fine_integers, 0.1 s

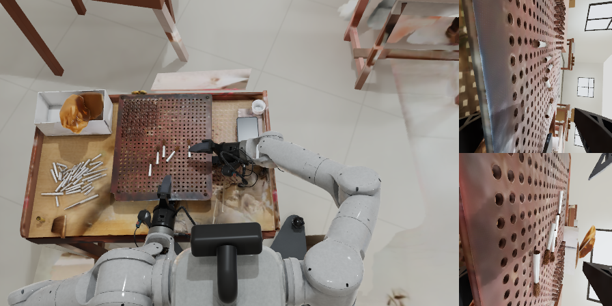R 432 93 71, 8 94 -34, 2 34 94, 89. L 323 182 72, 95 -7 -31, 31 -2 95, 89. Camera -49 -5 1299, 36 0 -93, -2 -100 0
43206,9339,7122,1062,25281,17669,8920,32278,18218,7242,14774,13720,10032,8898

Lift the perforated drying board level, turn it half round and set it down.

43212,9353,7153,1071,25275,17683,8575,32319,18240,7259,14775,13719,10037,8574
